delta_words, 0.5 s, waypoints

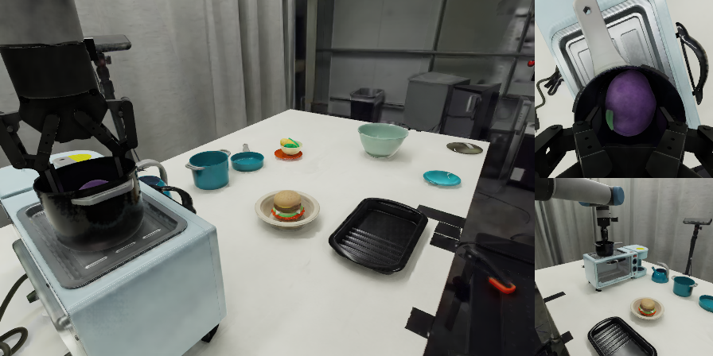R -227 171 338, 0 100 0, 89 0 46, 62. Camera 442, -1 46 89, 100 3 0

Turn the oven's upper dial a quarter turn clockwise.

R up 27 tipaway 0 close 1
